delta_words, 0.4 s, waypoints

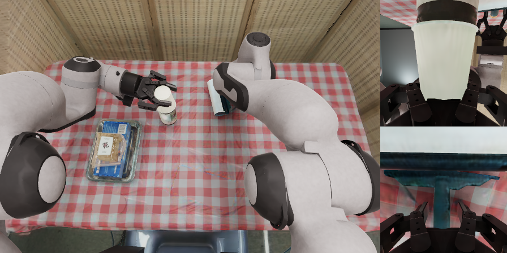R 200 844 472, 0 100 0, -18 0 98, 46. L -65 649 358, 96 10 -25, 25 2 97, 50. Camera 863, 0 93 36, 100 0 0

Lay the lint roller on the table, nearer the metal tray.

R up 2 near 2 cw 1 close 46 L down 8 away 4 tipaway 1 cw 1 close 1
